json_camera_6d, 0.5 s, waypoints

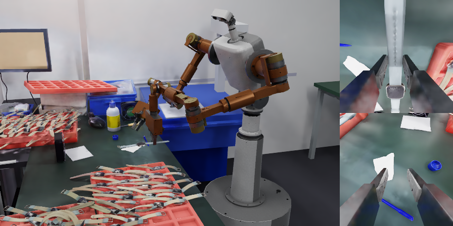R -193 83 2003, -51 84 -18, -67 -26 70, 27. L -82 147 1848, 0 94 34, 33 32 -89, 20. Camera 860, 0 -94 -34
{"right": {"position": [-0.193, 0.083, 2.003], "rotation": [-0.542, -0.479, -0.691, -0.667, -0.255, 0.700], "gripper": 0.027}, "left": {"position": [-0.082, 0.147, 1.848], "rotation": [0.945, -0.108, 0.308, 0.326, 0.319, -0.890], "gripper": 0.020}}

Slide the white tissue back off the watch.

{"right": {"position": [-0.192, 0.083, 2.003], "rotation": [-0.542, -0.479, -0.691, -0.667, -0.255, 0.700], "gripper": 0.027}, "left": {"position": [-0.067, 0.215, 1.878], "rotation": [0.945, -0.112, 0.309, 0.328, 0.317, -0.890], "gripper": 0.018}}
